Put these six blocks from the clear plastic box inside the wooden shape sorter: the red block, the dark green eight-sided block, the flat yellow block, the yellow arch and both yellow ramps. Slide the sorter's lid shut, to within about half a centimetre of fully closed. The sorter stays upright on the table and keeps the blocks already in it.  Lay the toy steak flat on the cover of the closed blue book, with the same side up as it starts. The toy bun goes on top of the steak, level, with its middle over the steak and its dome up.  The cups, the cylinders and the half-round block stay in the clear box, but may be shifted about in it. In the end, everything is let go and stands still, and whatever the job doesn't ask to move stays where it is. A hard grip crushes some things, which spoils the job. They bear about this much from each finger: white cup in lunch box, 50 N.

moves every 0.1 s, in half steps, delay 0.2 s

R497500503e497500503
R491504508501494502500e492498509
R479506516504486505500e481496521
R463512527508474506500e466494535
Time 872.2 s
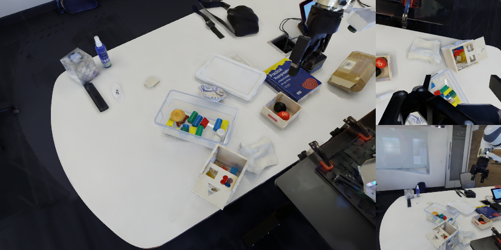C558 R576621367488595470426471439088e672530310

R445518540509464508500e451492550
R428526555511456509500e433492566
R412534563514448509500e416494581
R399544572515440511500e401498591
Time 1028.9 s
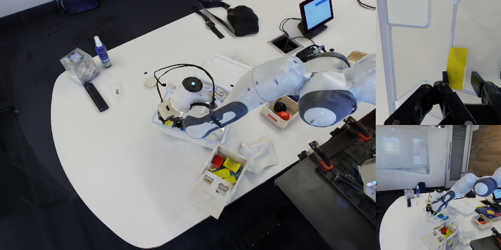C558 R475736399467594512590535473040e588618352

R502486496501506504500
R502486496500506503500
R502486496
R503486497
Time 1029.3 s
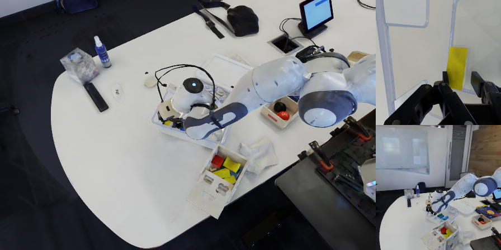C558 R474736398466593513589537472040e588617352

R504488502
R504492502
R504496502
hold
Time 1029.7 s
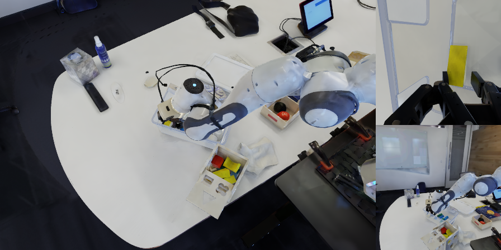C558 R474735398465593513588537470040e587616351

hold
hold
hold
hold
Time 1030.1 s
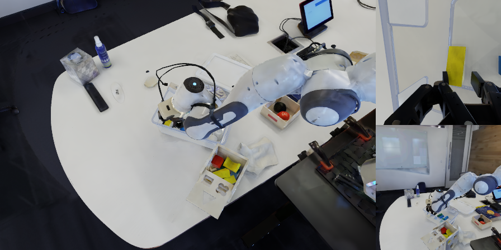C558 R475734398466593513588537470040e587614351

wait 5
R495500497
R492500491
R491500487
R491500484
R492504488
R495508494
R496514498
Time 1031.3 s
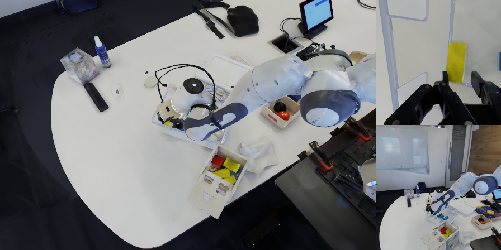C558 R474734397466593513588537471040e587614351

R497518500
R497520500
R496518501
R493514504
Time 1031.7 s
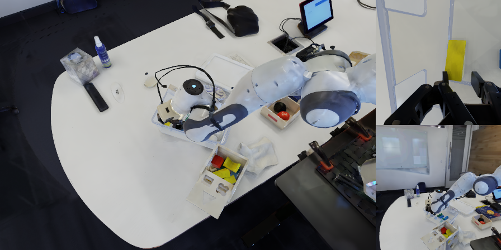C558 R474735396466593513588536471040e587614350

R494512502
R497512503
R501512502
R506512500
R513514499
R519514497
R523514496
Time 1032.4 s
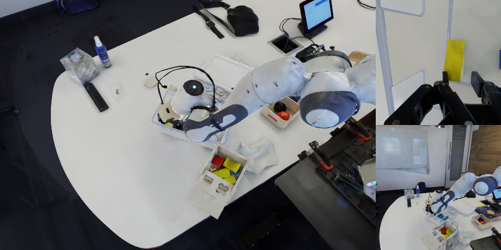C558 R474735396465593513588537471040e587615350

R527512495
R530512495
R529504494
R527496495
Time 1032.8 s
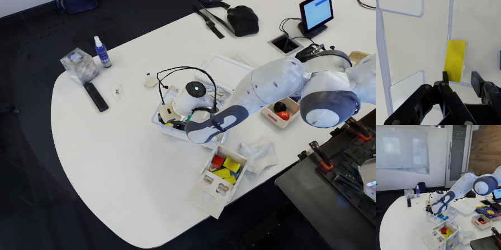C558 R475736396463592514587539471040e587614350

R524490495
R523486496
R519486497
R514488498
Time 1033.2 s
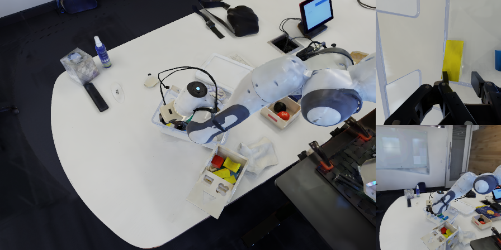C558 R476735395464592514588538471040e587612350

R513490499
R513494499
R513496499
R511496501
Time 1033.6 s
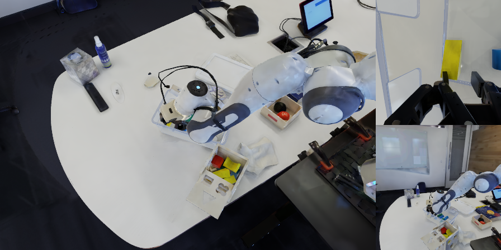C558 R477734395465593513588538471040e587610350

R508496501
R506496500
R502498499
hold
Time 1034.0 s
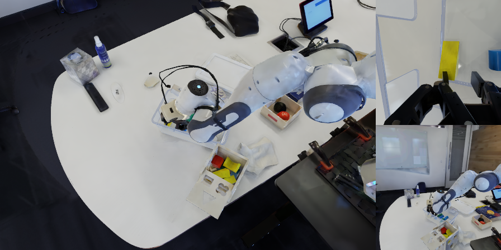C558 R478734395465593513588537470040e587609350

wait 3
R494502505
R491504511
R485508519
R478510527
R478514524501498502500
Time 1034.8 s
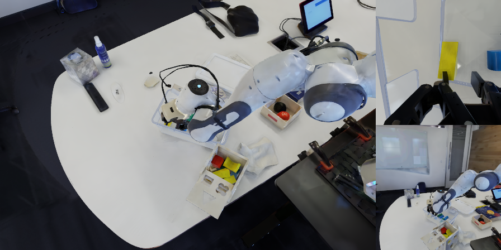C558 R478734395466593513588537470040e587609351

R479520518
R484528512
R484530506
R484526506
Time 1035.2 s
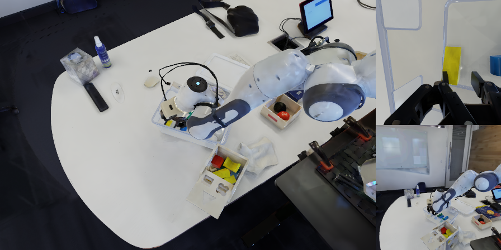C558 R478733398466593513588536470040e587610351

R482520507
R482516507
R484512506
R489512502
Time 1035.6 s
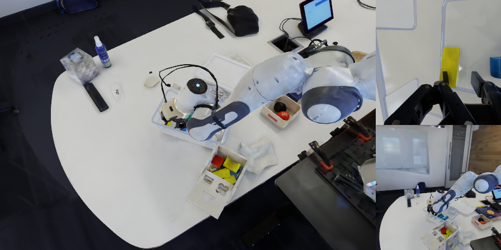C558 R478735398466593513588536470040e587612351

R492514497
R493510492
R495508491
R498508486
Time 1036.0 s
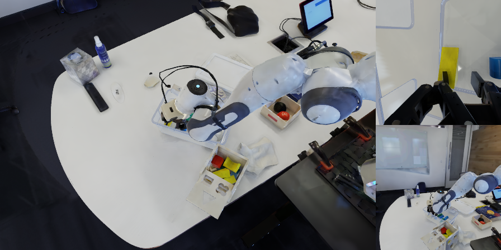C558 R478736397466593513588536470040e587613351

R501510483
R502508485
R504508483
R505500485
R505490485
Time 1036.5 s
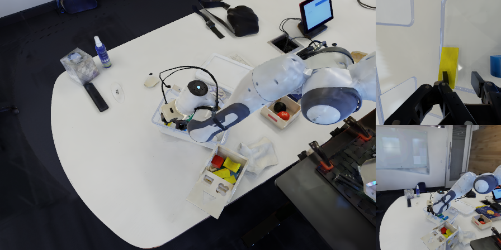C558 R478737397465593513588537470040e587613351

R505484485
R505478488
R503480492
R502480496
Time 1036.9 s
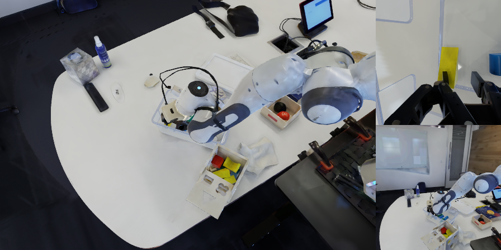C558 R478736396465593513588537470040e587612351

R500482497
R500484497
R499486498
R499486498
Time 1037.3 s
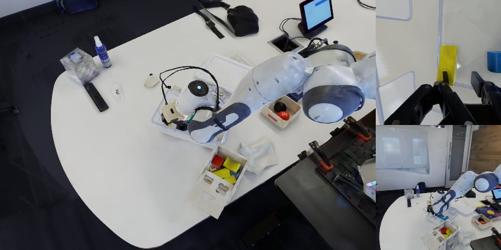C558 R478736395466593513588537470040e587610351

R499488498
R499490498
R500494500
hold
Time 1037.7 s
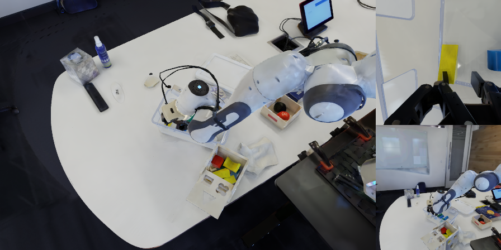C558 R478734395465593513588537471040e587609351

hold
R501502504
R501502504
R500502503
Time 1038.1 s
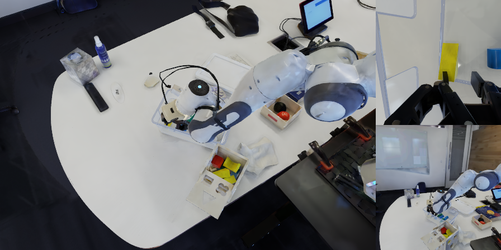C558 R478734394465593513588537471040e587608351

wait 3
R493502501
R486502502
R480502501
R473502502498502501500
R471506504
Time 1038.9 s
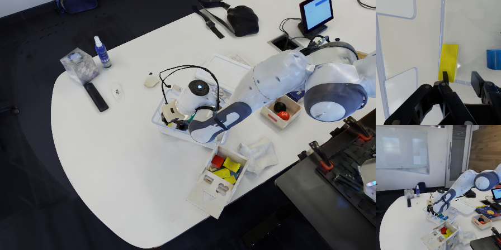C558 R478733395465593513588537471040e587608350

R473510505
R473514505
R471514504497504500500
R474514504
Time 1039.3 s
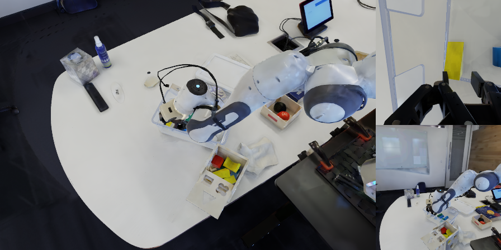C558 R476732395465593513588538471040e586609350

R480514504
R484514506
R488514505
R488512505
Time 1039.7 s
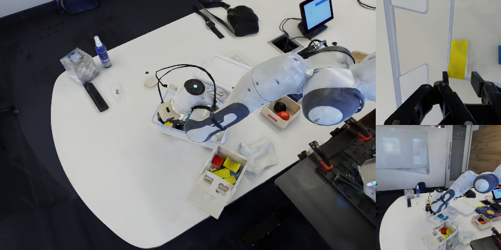C558 R474732394465593513588538470040e586611350

R490512504
R487506506
R484500506
R485494505
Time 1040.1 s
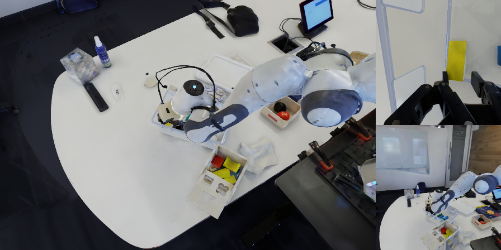C558 R475735394466593513588536469040e586613350

R490492504
R496494501
R500496500
hold
